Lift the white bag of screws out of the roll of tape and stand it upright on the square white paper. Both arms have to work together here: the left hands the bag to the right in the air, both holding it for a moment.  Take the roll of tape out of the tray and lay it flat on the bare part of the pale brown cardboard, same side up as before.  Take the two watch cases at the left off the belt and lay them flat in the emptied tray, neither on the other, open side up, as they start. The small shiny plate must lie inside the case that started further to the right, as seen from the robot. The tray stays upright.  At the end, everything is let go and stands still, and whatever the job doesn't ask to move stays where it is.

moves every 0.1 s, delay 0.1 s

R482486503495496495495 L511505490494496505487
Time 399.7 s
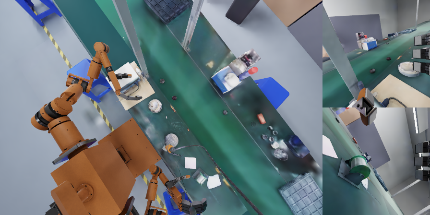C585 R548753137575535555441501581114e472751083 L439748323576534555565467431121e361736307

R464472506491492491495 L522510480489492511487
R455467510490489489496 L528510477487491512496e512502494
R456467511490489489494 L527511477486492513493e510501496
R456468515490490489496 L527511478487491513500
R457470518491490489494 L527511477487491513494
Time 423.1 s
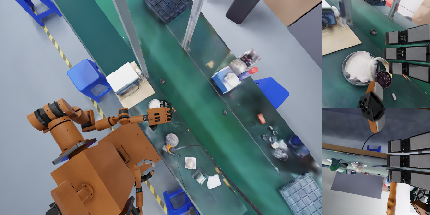C585 R473799150593536491475545414043e465719029 L487772263471585545562481576034e356747236

R473543516485506517494 L476500475501507501500
R473539515486506518496 L477500475501507501500
R472536515487505519493 L476500476501506500500
R469530516489504520496 L476500477501506500500e472494498
R466525517490504520494e478516534 L476501476501507501500e473493498
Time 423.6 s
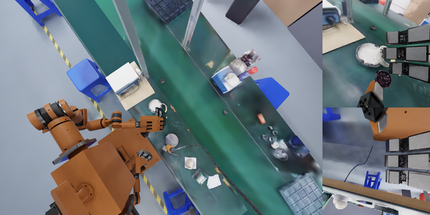C585 R458820157575559471457510410020e450730044 L476772251477583550571479567034e342746237

R465518522493502521500e488517533 L476501474499504500500
R461514526496501522500 L475502476
R462512531499500521496 L475503477
R464510534501500521495 L475503476498499500500
R465507539503499521500 L475503476
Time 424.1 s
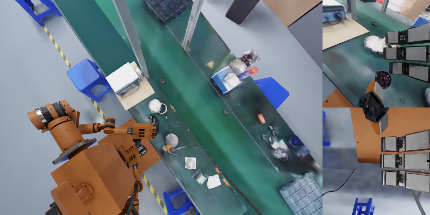C585 R439828170547580464456486411021e453741061 L463773237479584550573480565034e328740233

R467506542505498520500e547527533 L475504477498498500500
R472505543507498520500e557524536 L475504477e477480485
R478505542508498520500 L475504477498498500500
R481504540507499521495 L475505475496498501500
R481504540507499522495 L475504477498498500500
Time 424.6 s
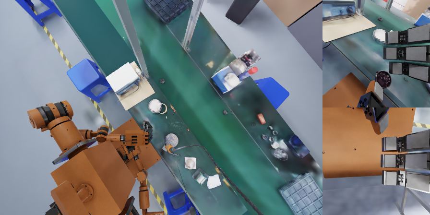C585 R425832190519595475466483408013e470751080 L451774225478586546571482568034e316731227

R483501537507498524500e485504551 L475506478
R488501535507498523500e488501559 L476508478498498500500
R493500520504499513500 L484519485
R497496508502500504500 L491528493
L497518499
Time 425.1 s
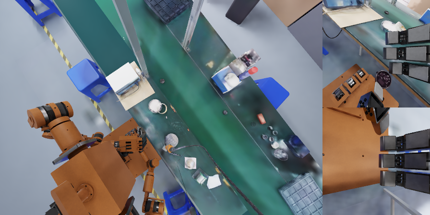C585 R420833203492598483473482405014e469752099 L441783215477587543570484570034e310726227

L500504501
hold
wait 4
L502512501
L505524502
L504520503501500499500
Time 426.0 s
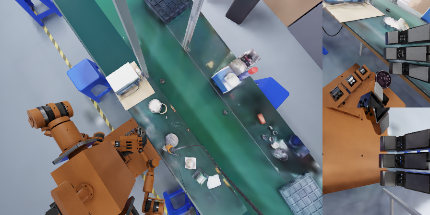C585 R420833203492598484473482405014e469752099 L442788215477587543570484570034e312729231

L502511502501500497500
L500504501501500496513
L500500501502500495513
L500497501501500495513
L500496500501500495509
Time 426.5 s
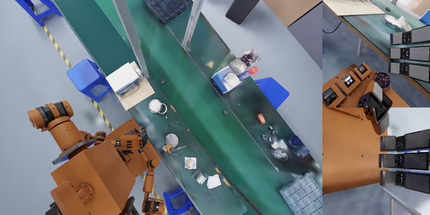C585 R420833203492598484473482405014e469752099 L442791216483588545568478570054e313732236

L500482500501500495500
L501468501501500495500
L508463514499503497500
L513465526496507500500e497506534
R503500503 L521472539494509501500e507514551
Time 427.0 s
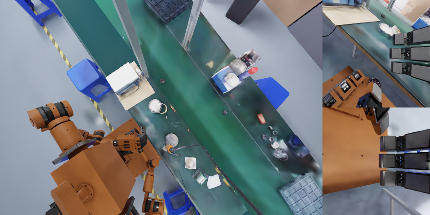C585 R420833203492598484473482405014e469752099 L445776221490589544570474567057e313733242

R507499505 L526479545493511502500
R511498507 L532486547498507503500
R514498509 L535491544501502504500
R512498509 L541500537506493507500
R506499505 L525502517504494506500e532488373
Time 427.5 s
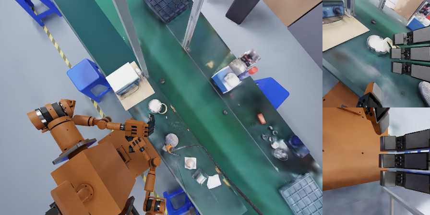C585 R425833206492598483473482405014e471752101 L462769245488587547575477562057e321739250

L505504504501497504500e515485433
L499501496497499501500
hold
hold
hold
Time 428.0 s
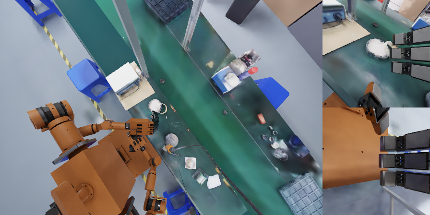C585 R425833206492598483473482405014e472752102 L463771246483586547574480564057e334736221

R502500501 L520496513498493504517
R504500503 L540493525496486507517
R505500503 L543492535495484509516e590482445
R504499503 L540491539495485508509e574505496
R502499502 L535490546497487508510
L532489553500488507507
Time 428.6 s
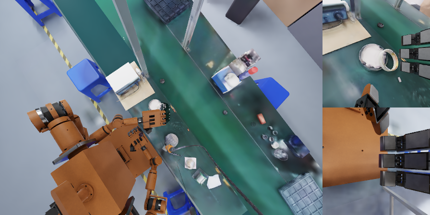C585 R427832207492598483473482405014e473752103 L482767262461587531558497582090e363734209

L523501541500491505500e539515533
L515513528501494504500e521511526
L506512513500497502500
L502502505
hold
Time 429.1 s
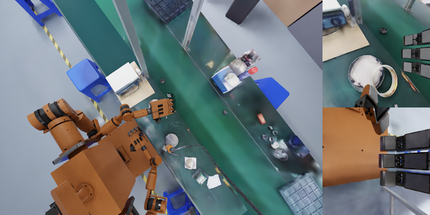C585 R427832208492598483473482405014e473752103 L489771275453585525549501587092e377740220

hold
hold
L499509500
L497517501500500502500
L497516502
L497512502e487512523
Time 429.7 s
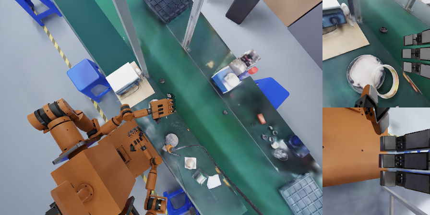C585 R427832208492598483473482405014e473752103 L489775275452584526549501587092e375741223

L500507502500500498494e486514527
L502504504503501498494
L502502501501501498496
L502502500500501498493
L502502500500500498491e494505513
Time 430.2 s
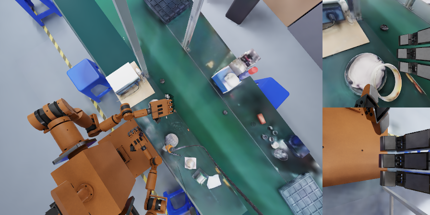C585 R427832208492598483473482405014e473752103 L489777276455585526550499587080e371745230

L501501500501500499489e496505512
hold
hold
hold
hold
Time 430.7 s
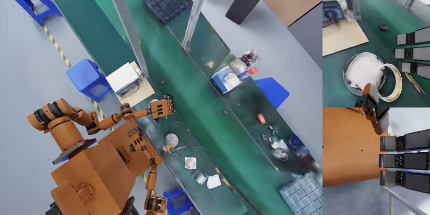C585 R427832208492598483473482405014e473752103 L489777275456586527550499587069e370746232

hold
L504489498
L508478496
L507482487498495495500
L505489479497491491500e491487467
L502499471497488488500e481482457
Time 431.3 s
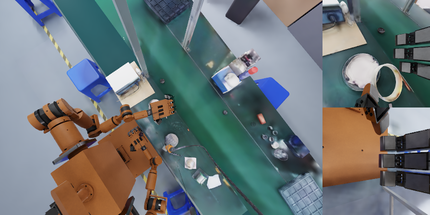C585 R427832208492598483473482405014e473752103 L492770271461589522544497590069e371742224

L500506469497487486500
L499508468497486485500
L499508468496485485500
L499515475496488489500
L497526480493489491500
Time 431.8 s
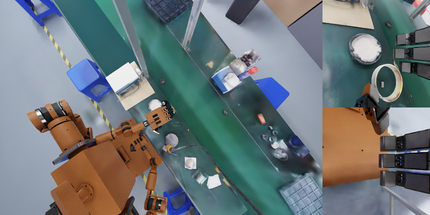C585 R427832208492598483473482405014e473752103 L493774256481597511522493597069e363734208

L497517491498495497500e497508511
L500504499e499507510
hold
hold
hold
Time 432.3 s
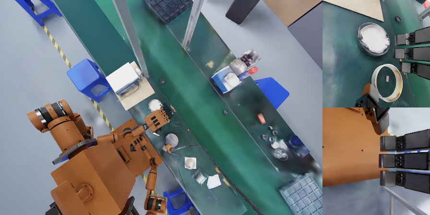C585 R427832208492598483473482405014e473752103 L492779253482598509518494598069e362735210

hold
L501507501499500501500
L502514501498500502500
L501510501499500502511
L500502501500500501511
hold
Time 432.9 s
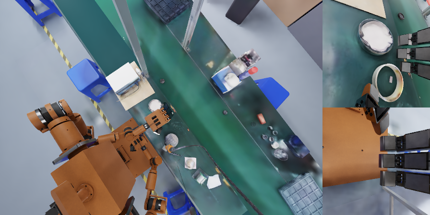C585 R427832208492598483473482405014e473752103 L492783254480598507518496598080e364736211

hold
hold
hold
hold
L500500500500500500512
L500499500500500500512
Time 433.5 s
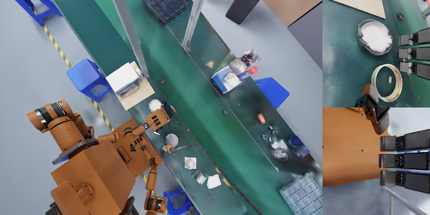C585 R427832208492598483473482405014e473752103 L492783254480598507517496598087e364736212

L505502495499500498500e501508513
L510505490498500496500e503512519
L513507487496500494500
L513507488497500494500
L502505487498500496490
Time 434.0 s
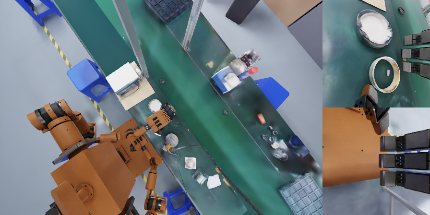C585 R427832208492598483473482405014e473752103 L497785249487599503517499599090e364739216

L492503487499500497490
L481502484e482503506
L474500482500500500495e477502505
L469501480
L468501479
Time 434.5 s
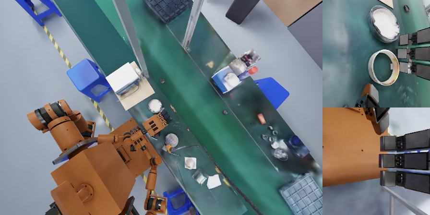C585 R427832208492598483473482405014e473752103 L486786239490599502517500599076e355740218

L467501479
L467501478
L467501479e477497503
L467501479500499500500e478498505
L468501479
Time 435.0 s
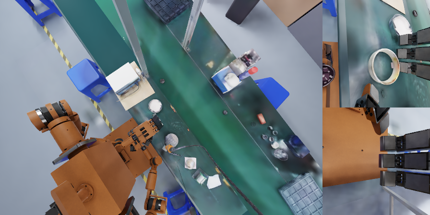C585 R427832208492598483473482405014e473752103 L472785229490599502516499599076e343737216

L468500478
L470500480
L473500482
L485500490
L495500497e499501503
